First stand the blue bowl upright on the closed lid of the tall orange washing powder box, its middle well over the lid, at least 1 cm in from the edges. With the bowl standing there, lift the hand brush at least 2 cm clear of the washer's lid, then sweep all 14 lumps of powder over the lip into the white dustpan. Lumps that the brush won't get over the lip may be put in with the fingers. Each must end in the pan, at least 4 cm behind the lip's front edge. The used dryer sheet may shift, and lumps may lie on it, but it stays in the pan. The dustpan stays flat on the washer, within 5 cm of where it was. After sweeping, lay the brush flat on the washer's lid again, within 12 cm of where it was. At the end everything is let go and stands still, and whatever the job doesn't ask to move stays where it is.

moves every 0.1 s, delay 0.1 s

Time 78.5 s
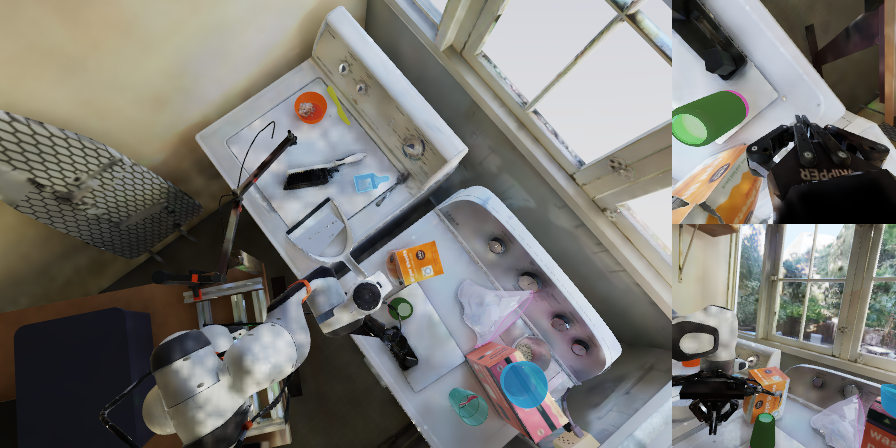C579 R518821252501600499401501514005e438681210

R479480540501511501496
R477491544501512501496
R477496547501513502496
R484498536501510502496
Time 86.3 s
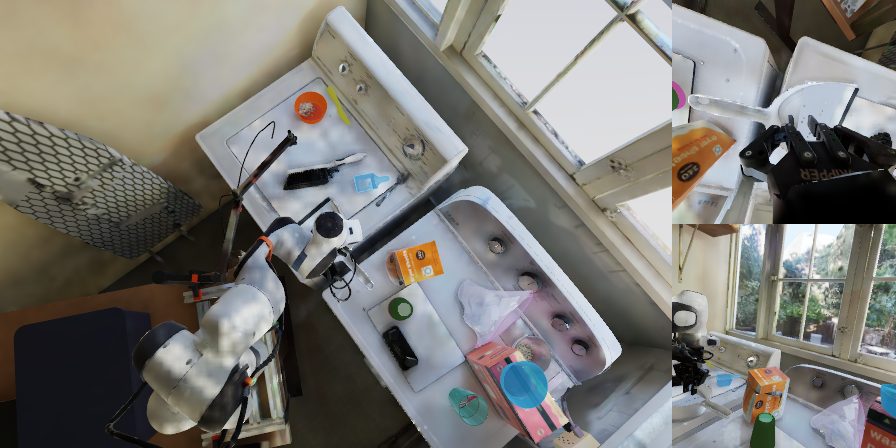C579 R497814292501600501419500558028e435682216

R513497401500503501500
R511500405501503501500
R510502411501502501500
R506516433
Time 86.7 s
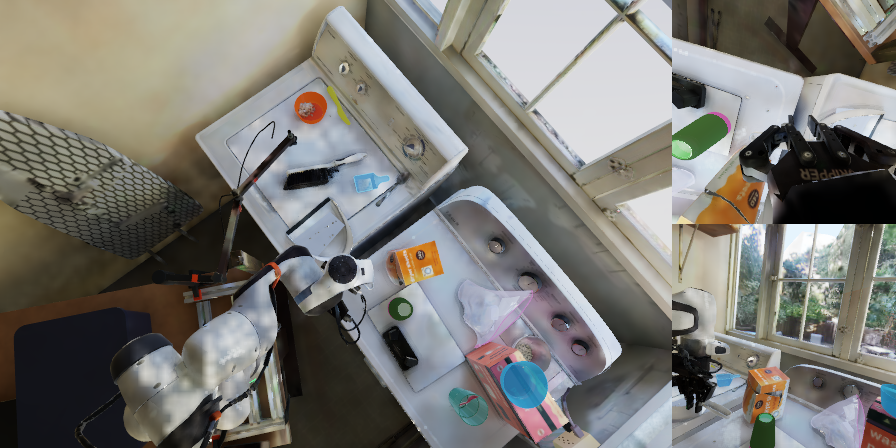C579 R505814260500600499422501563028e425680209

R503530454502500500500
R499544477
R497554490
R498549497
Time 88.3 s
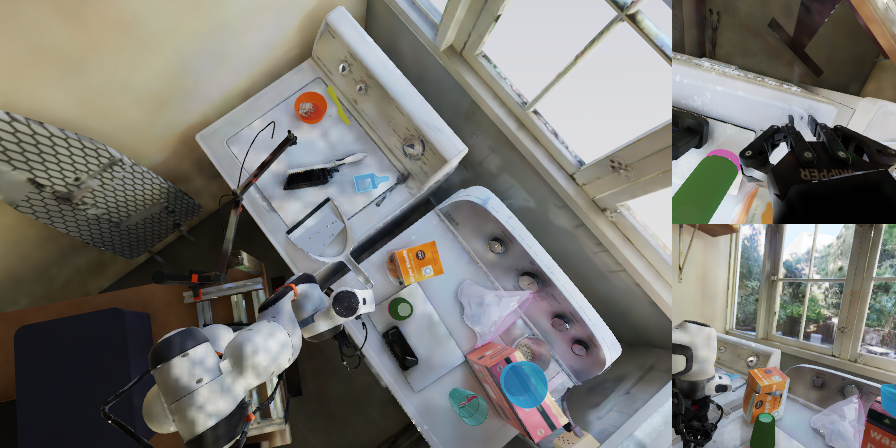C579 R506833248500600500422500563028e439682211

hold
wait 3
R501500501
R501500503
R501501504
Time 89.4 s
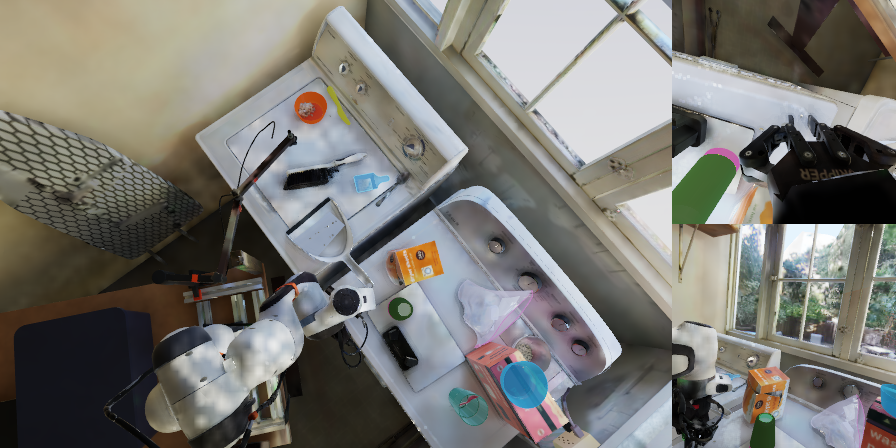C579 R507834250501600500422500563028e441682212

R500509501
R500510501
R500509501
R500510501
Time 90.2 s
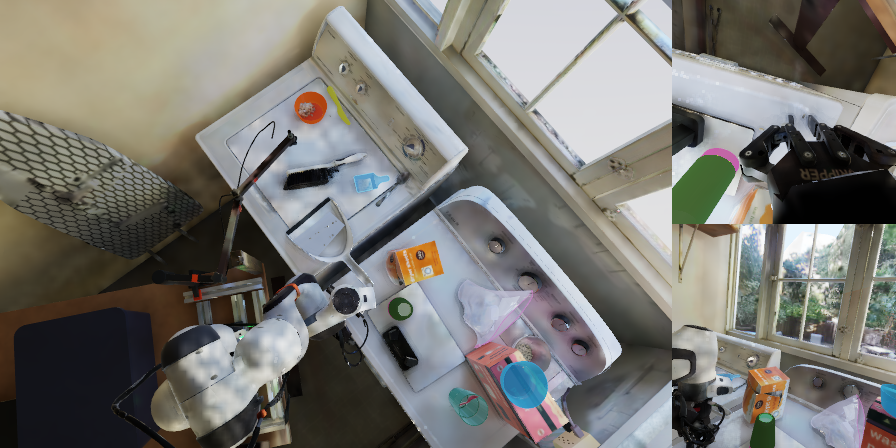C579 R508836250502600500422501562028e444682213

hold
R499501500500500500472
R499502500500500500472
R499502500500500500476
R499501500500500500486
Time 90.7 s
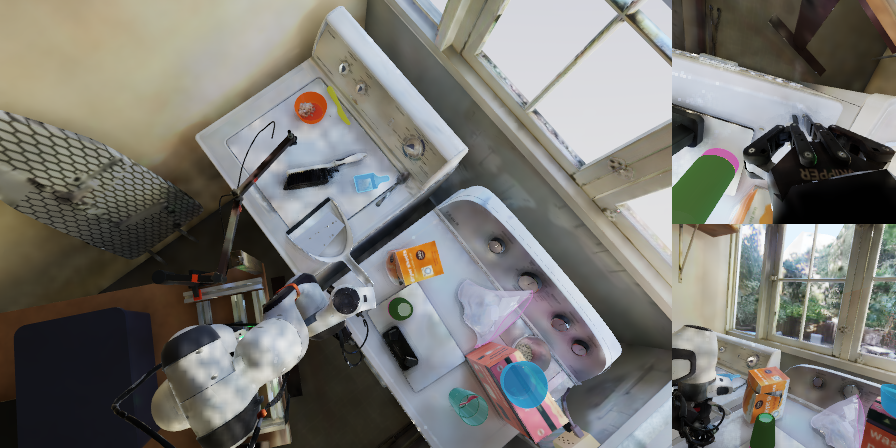C579 R508836250502600500422501562011e444682213

R499486499500500500495
R499472499
R498452500
R496436499
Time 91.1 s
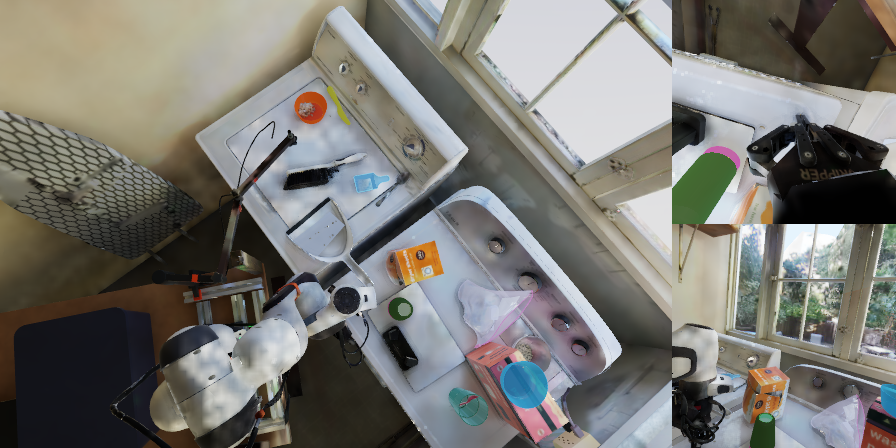C579 R509833251502600500423501564002e439682212

R489433514
R480437529
R474456540
R471474545
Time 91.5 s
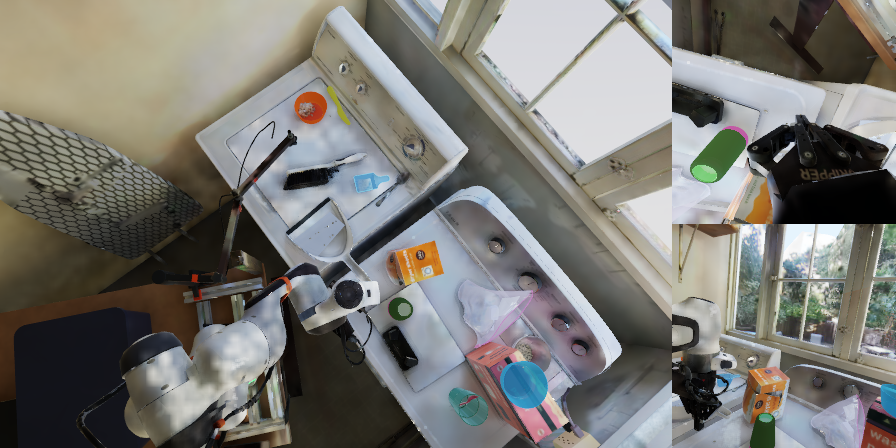C579 R508816257503600500422503563002e426680209

R472487543
R474494543
R476496543500501503498
R478497543501501503498
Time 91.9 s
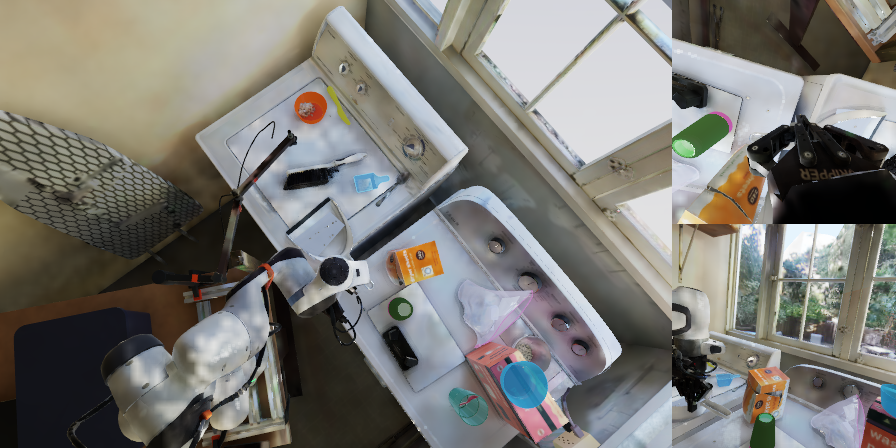C579 R501813269505600500421504562002e422681210

R482499533501501504498
R484500528500501504498
R486500524500501504498
R486499523500501504498
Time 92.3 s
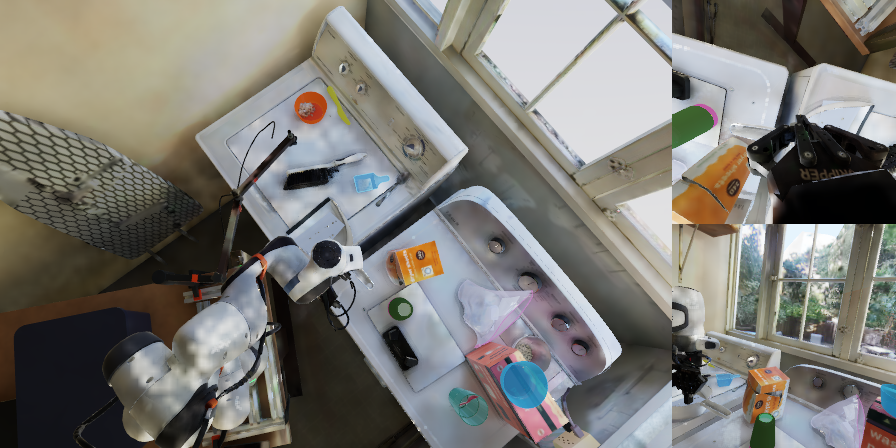C579 R498813278505600500422503562002e423681212

R487499521500500503498
R488498518
R489498514
R489498512
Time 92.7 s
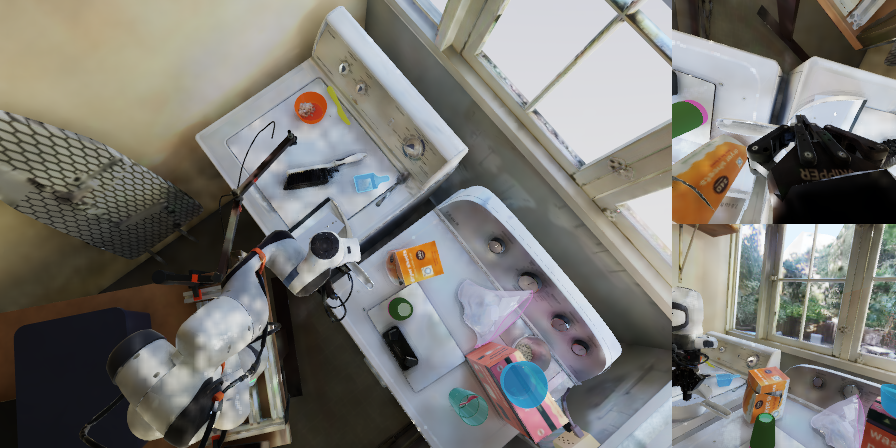C579 R496813283504600501422502562002e425681213

R490499511
R490499511
R491499510
R492498507
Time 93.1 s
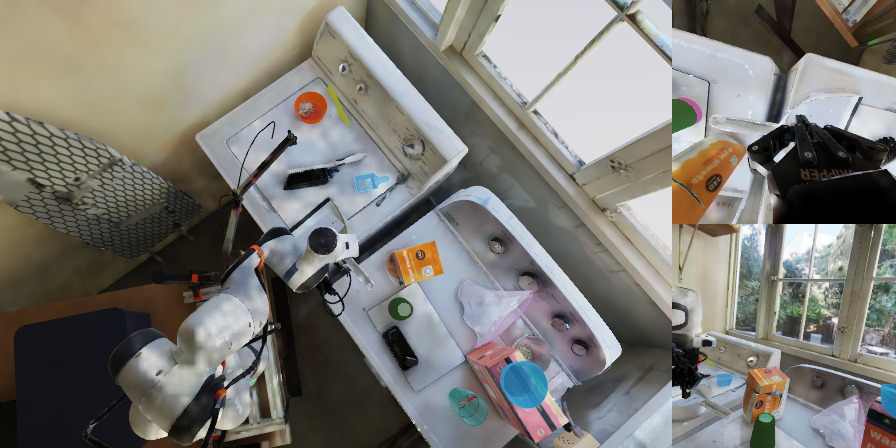C579 R495813286504600502422502563002e426681214

R493498504
R494498502
R494498501
R494498500
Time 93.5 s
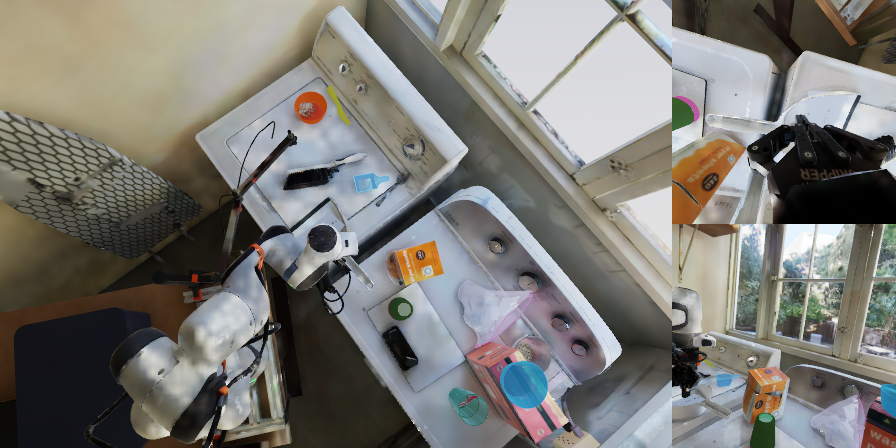C579 R494813287503600502422501563002e427681214

R495498501
R497499500
hold
hold
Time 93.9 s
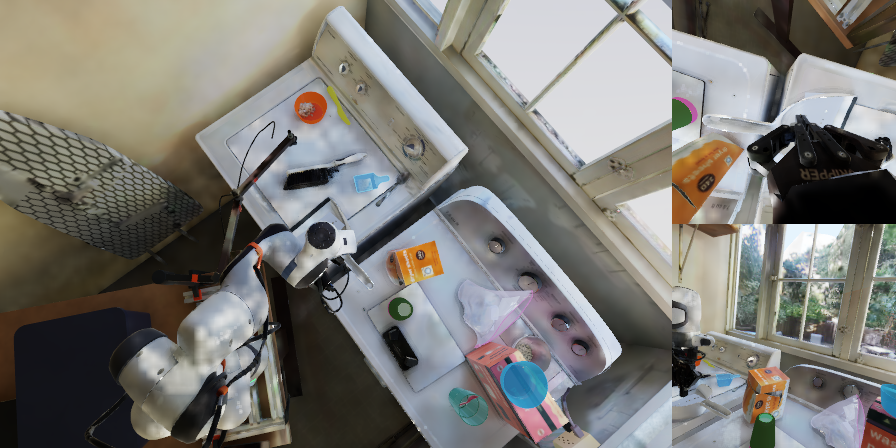C579 R492813288502600500422501562002e427681214

R501500498
hold
hold
hold
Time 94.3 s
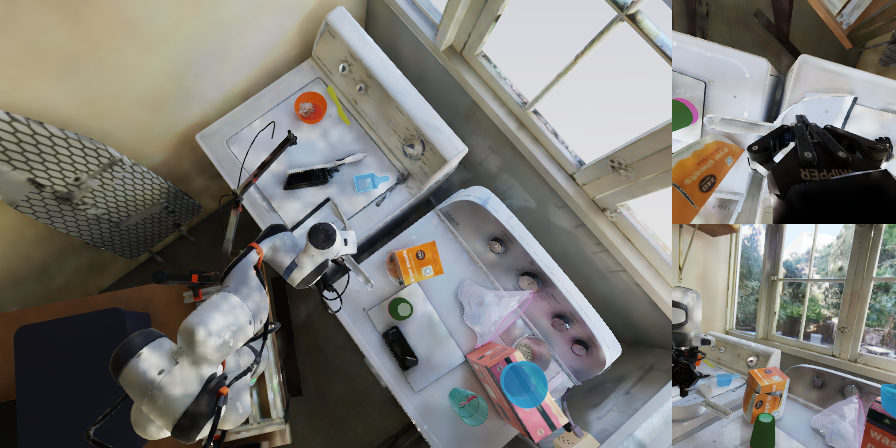C579 R493813288502600500422501563002e427681214

hold
R497500505
R495500511
R489504524500500501499
R485509535499501502499
R486526533
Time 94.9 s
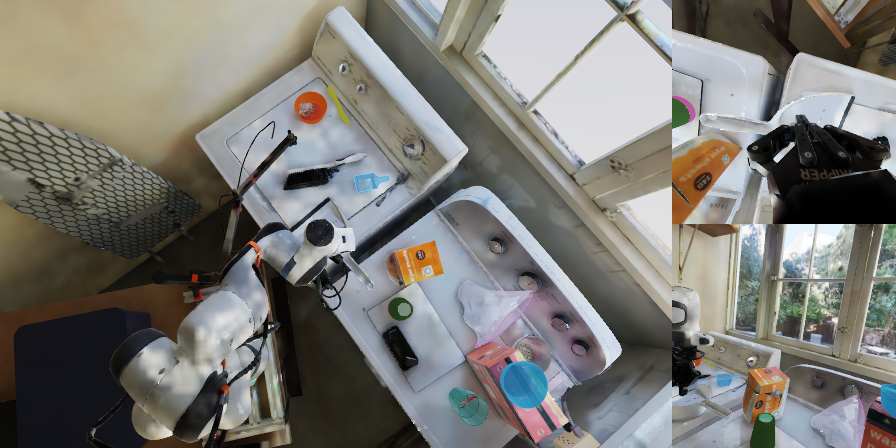C579 R491813290502600500422502562002e428681215

R489540527
R495546517501501503499
R498547513503501502499
R500538511503501502499
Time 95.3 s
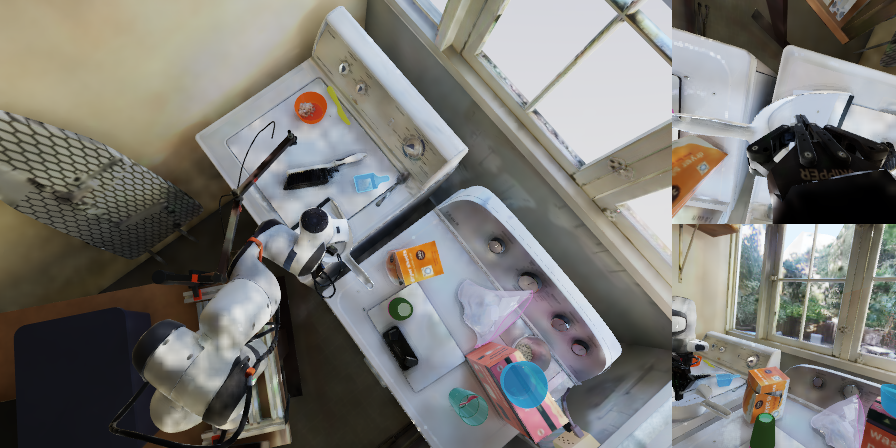C579 R487822296501600497422503562002e438683219

R503528509503501501499
R504516508503501501499
R505507508503501500499
R505502507503501499527
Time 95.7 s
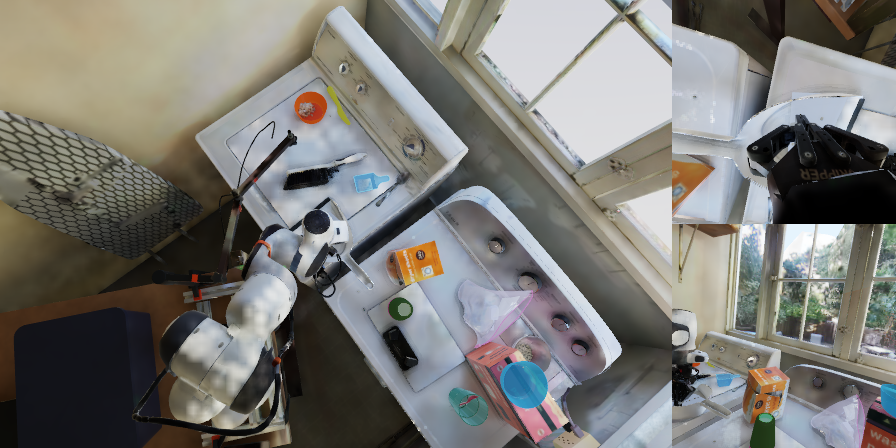C579 R487831297499600497422501562002e447685223

R504500506503501499527
R504500505503501499523
R503500505503501499514
R502501504503501499505
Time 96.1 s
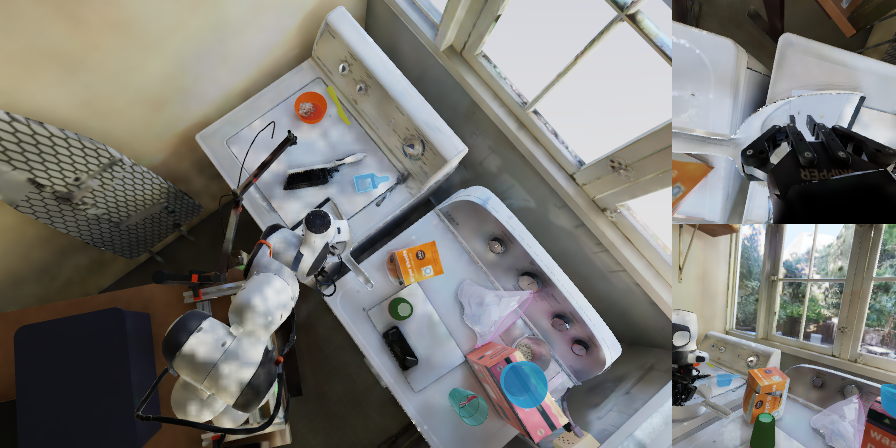C579 R487831297499600498422501562026e448685223

R501501502
hold
R498501499
R497501498
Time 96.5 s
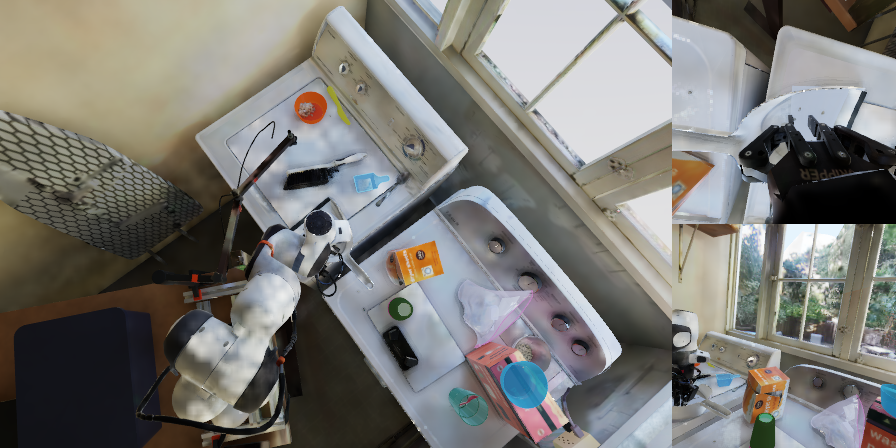C579 R488831299500600500422500563029e448686223

R498500498
R498500498
hold
hold
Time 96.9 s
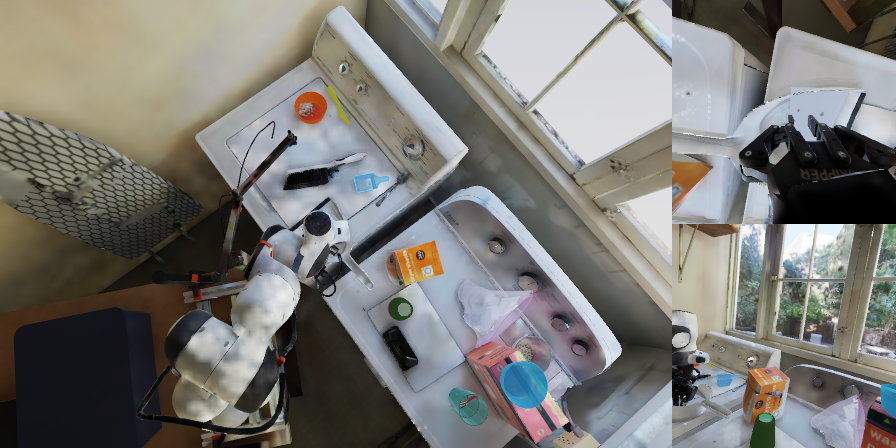C579 R487831298500600500422500563029e448686223

hold
R501492499
R501486499
R502470498
R502455496
R511449480
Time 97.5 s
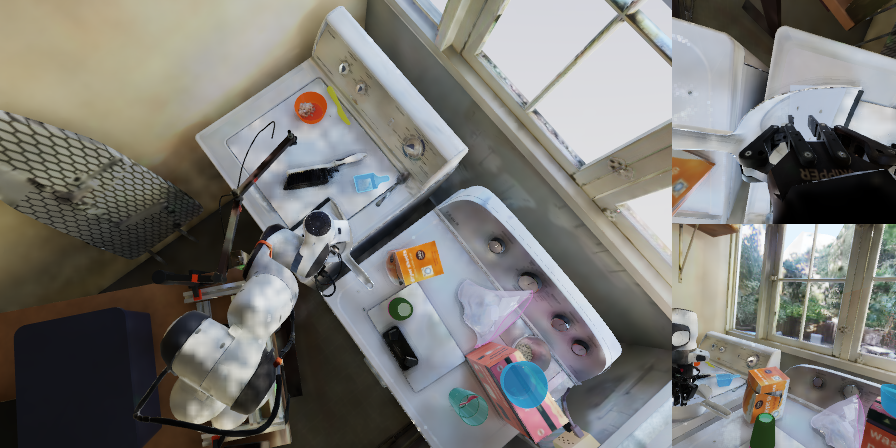C579 R488827299500600501423499564029e444684221

R521448466
R533462448
R540477435
R543489427499498502500
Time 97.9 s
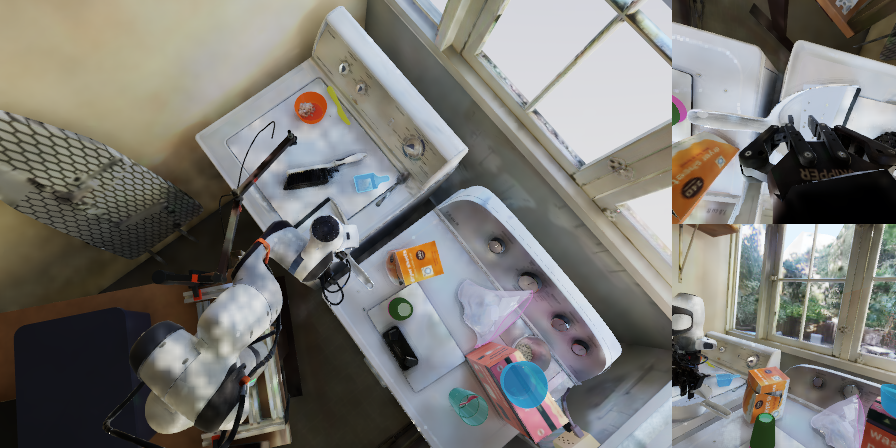C579 R498815288502600500423502564029e434682216

R543495426499498503500
R542498429500498503500
R541500433500498503500
R531513448501497503500
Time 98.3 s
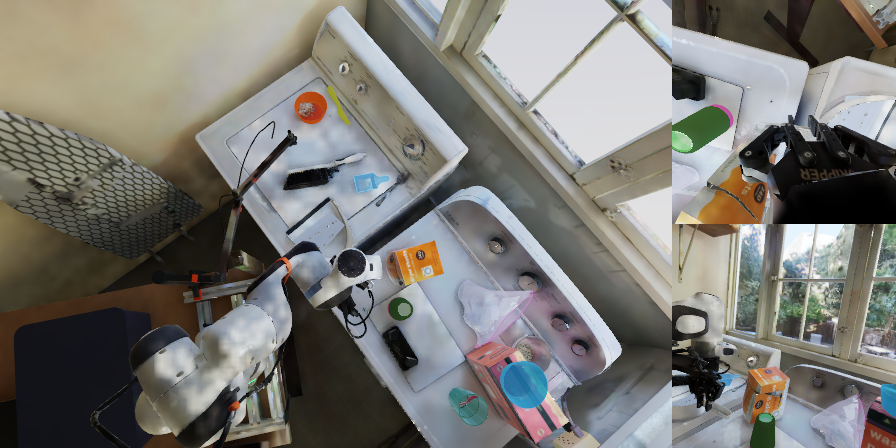C579 R512816268502600499424502565029e433681213

R523525463500497502500
R512540482501496502500
R505551495501496502500
R502547501501497502500
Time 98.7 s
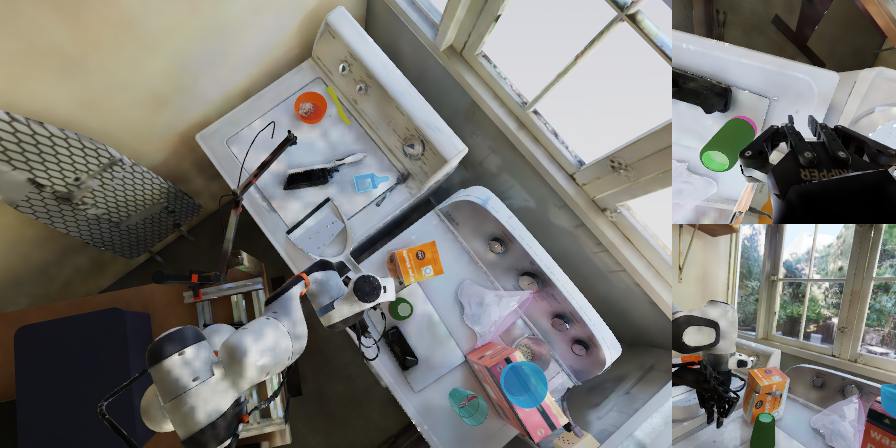C579 R519823256502600499423502564029e441682212

R502539503
R503524503
R504512502
R505504502
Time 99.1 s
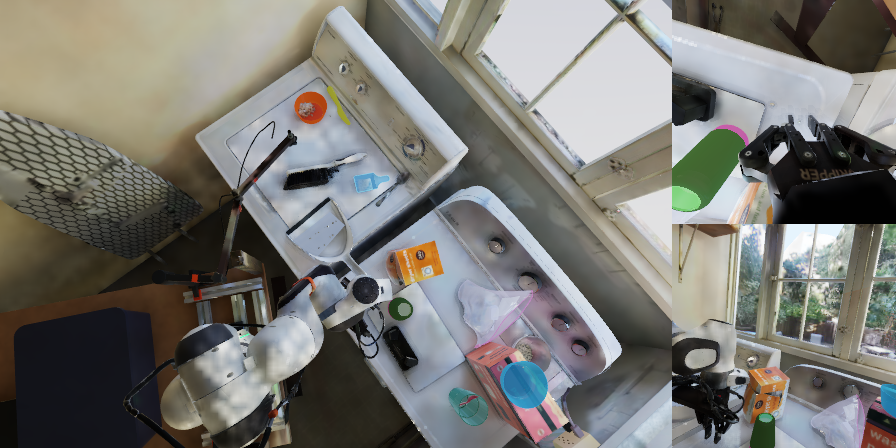C579 R518833256500600499422501563029e449684213

R506501501
R506500501
R506500501
R505501502
R504501502
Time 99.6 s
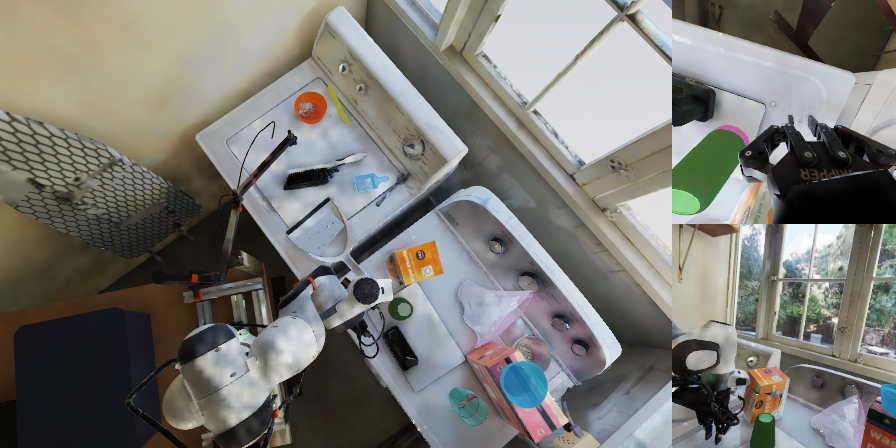C579 R520833256501600500422501563029e450684213

R501502502
R500502502
R498501502
R498500501
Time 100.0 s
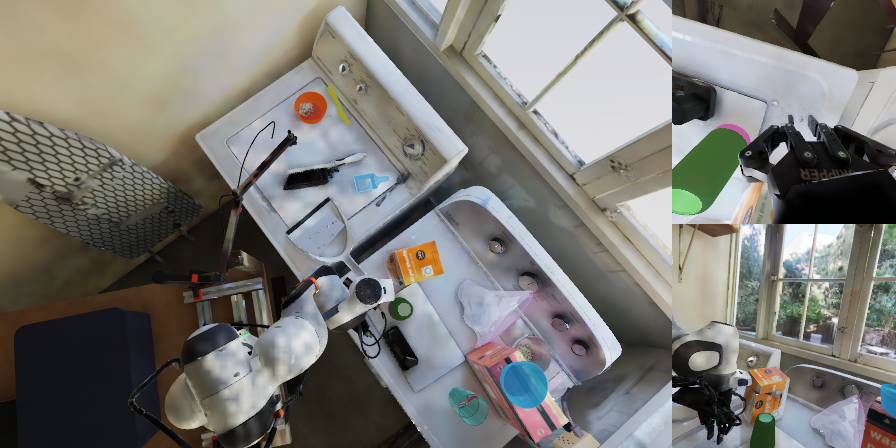C579 R520833256500600500422500563029e451685213

hold
hold
hold
hold
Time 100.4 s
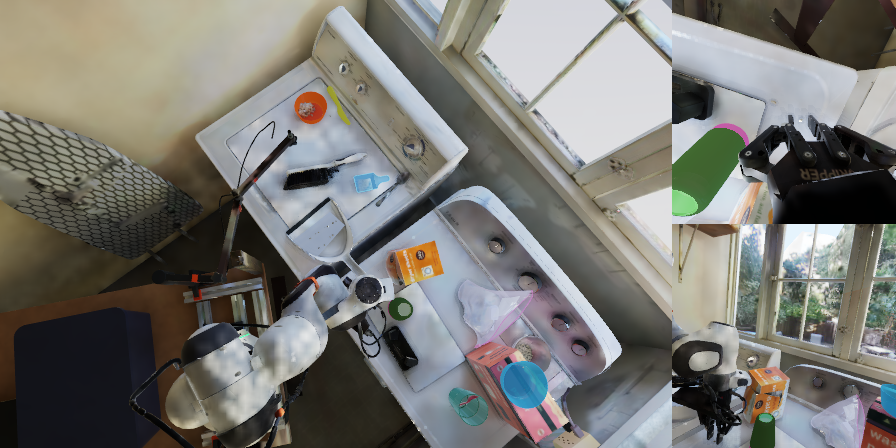C579 R520833256500600500422500563029e452685213

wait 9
R501499501
R501500503
R501500504
R501501505
R500504504
R500507503
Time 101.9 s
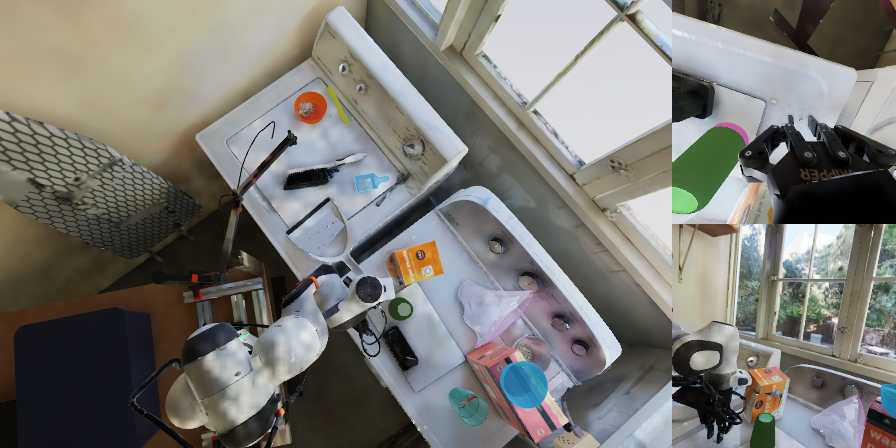C579 R520833257500600500422500563029e452685213

R500510503
R500513502
R500515503
R501516503
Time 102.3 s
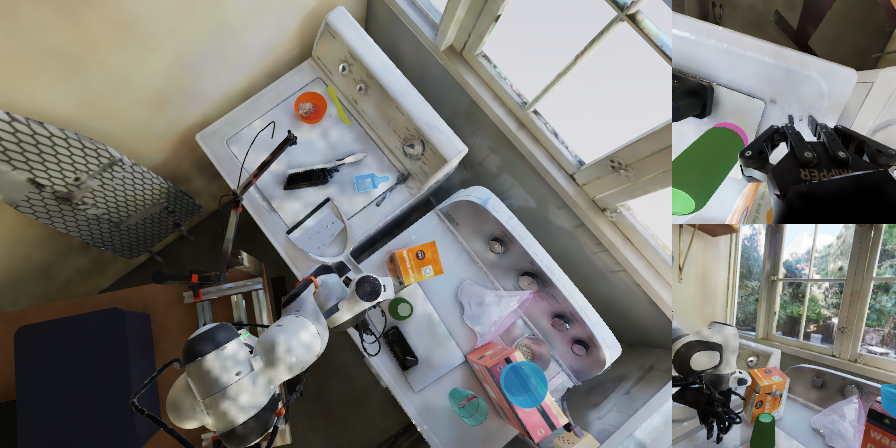C579 R520834256500600499422501562029e452685213

R502516504
R503516506
R504516507
R504516507
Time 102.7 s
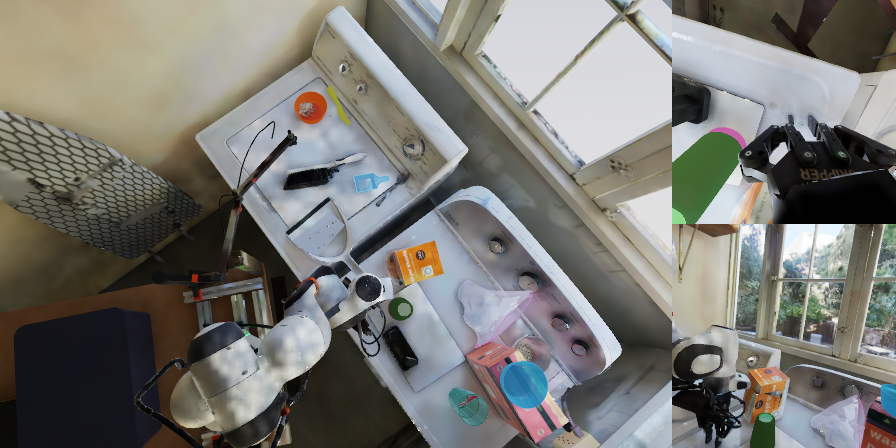C579 R519836256499600498422501562029e454686214

R504517507
R500500500500500500500
R500500500
hold
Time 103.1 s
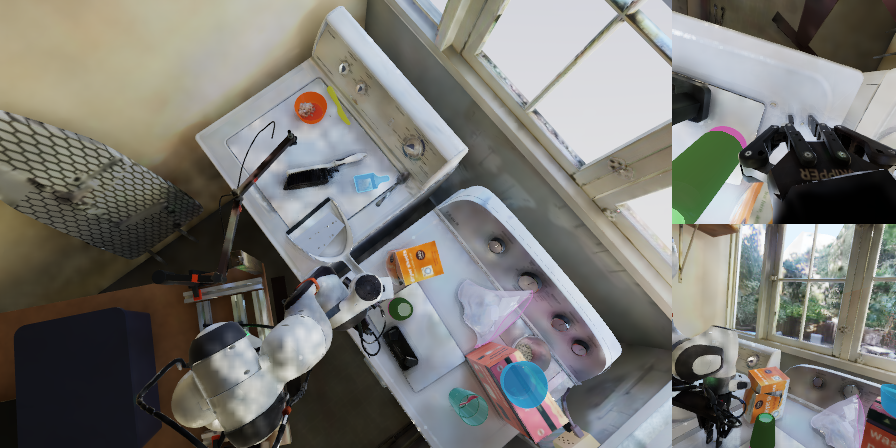C579 R520836256500600497422501562029e455686214

hold
R500501500500500500472
R500502500500500500472
R500502500500500500475
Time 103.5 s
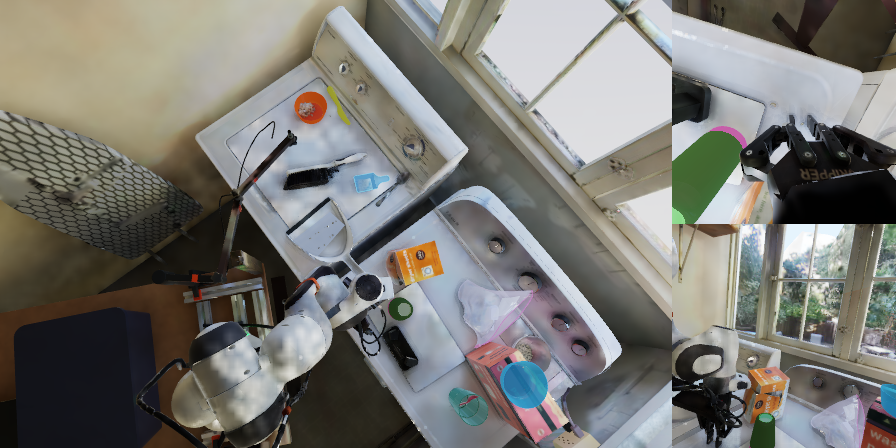C579 R520836256500600497422501562021e455686214

R499502500500500500485
R499490500500500500494
R499477500
R499458501
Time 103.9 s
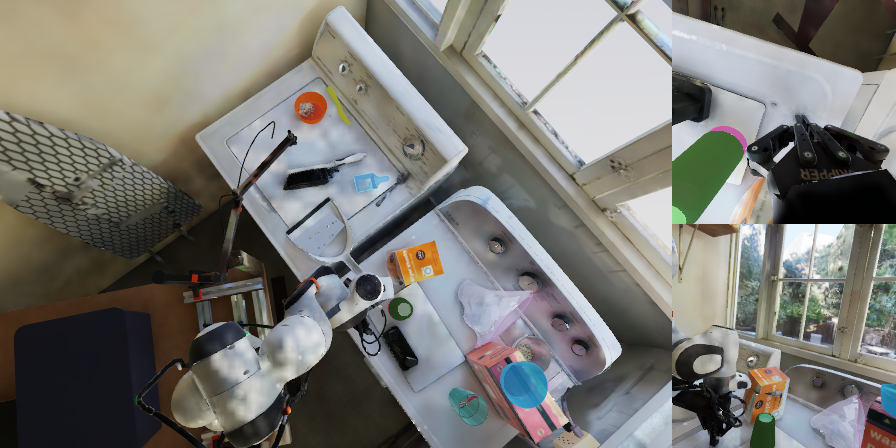C579 R520835256499600497422501563004e452685213

R499442502
R492439513501503499497
R485442524500506499497
R477461534500509499497
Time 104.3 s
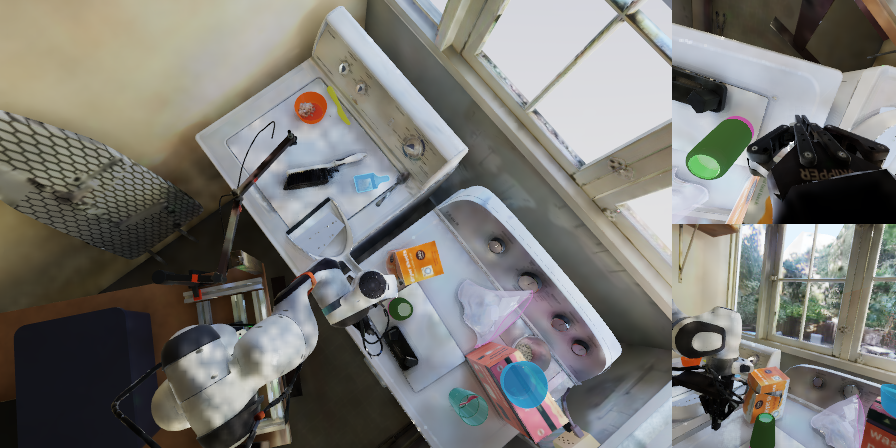C579 R520821258499600497423501564004e443682213

R474479541500511499497
R474493540501512500497
R475500541501513500497
R478501540501513501497
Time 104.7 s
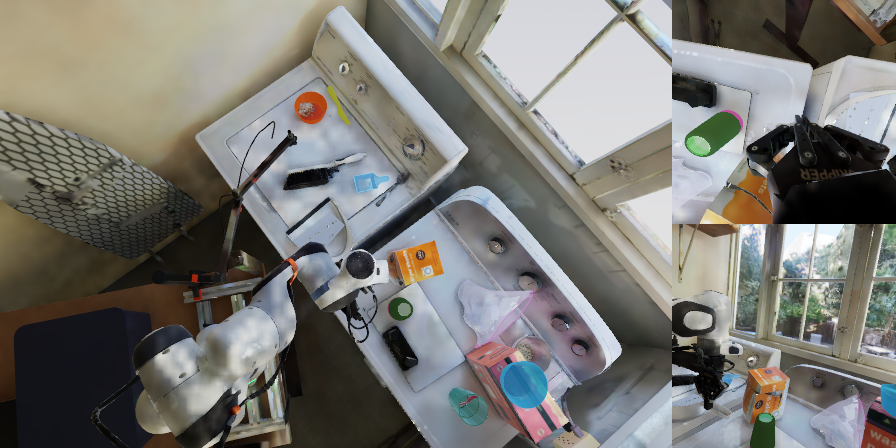C579 R513813269500600497429502571004e433681213

R480501539501513501497
R486502531501510501497
R488503528501509501497
R490504525501508502497
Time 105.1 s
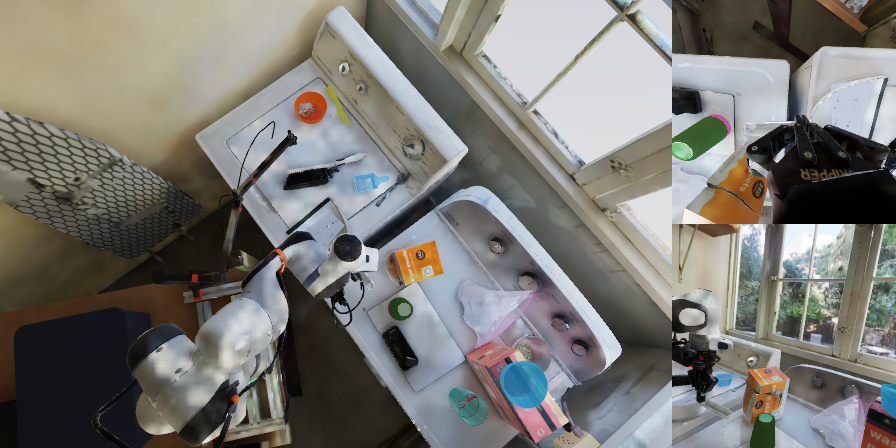C579 R507813278501600497437503578004e432681215

R491505524501507502497
R492505522501506502497
R493505520501506502497
R494504518501505502497
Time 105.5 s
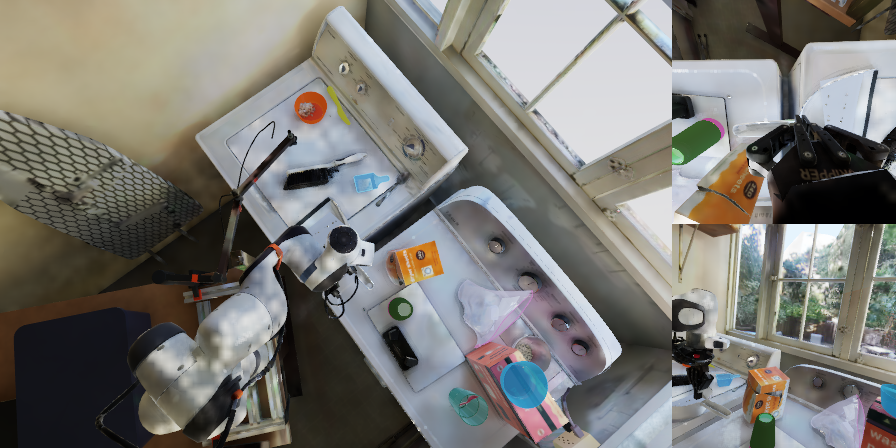C579 R504813283500600497442503581004e433681215

R494504516501504501497
R494504516500504501497
R494504515500504501497
R496504514500503501497
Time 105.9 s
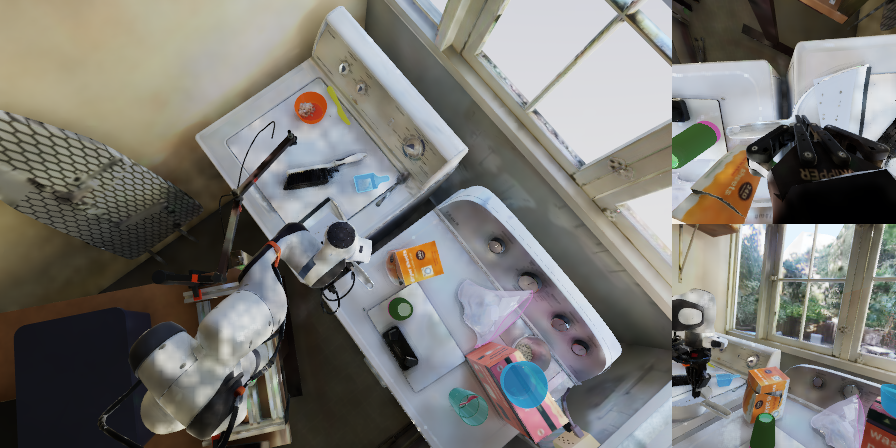C579 R502813286500600497445502583004e434682216

R498504511
R499504508
R500504506
R500504506
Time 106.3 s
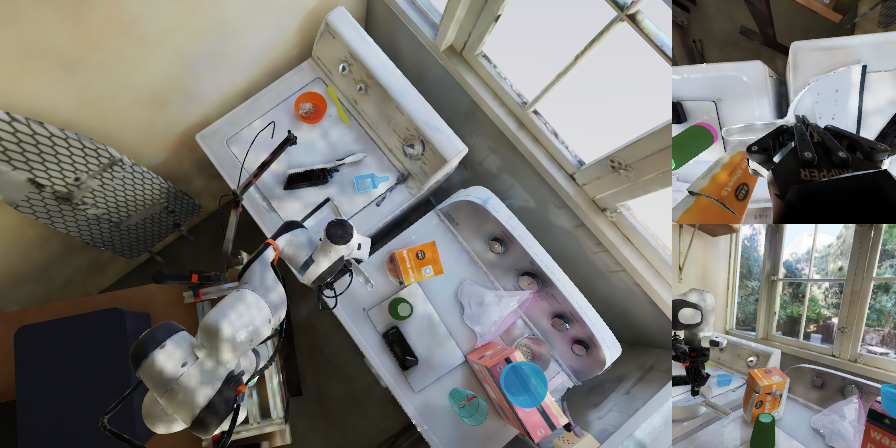C579 R501813288500600498446502584004e435682216

R500504506
R500504506
R500503505
R500503504
R501501502
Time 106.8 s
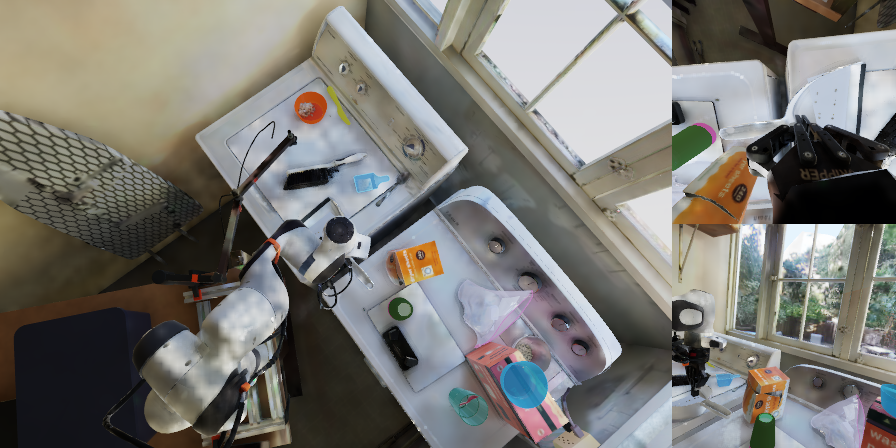C579 R501814289499600497447502585004e436682217

hold
hold
hold
hold
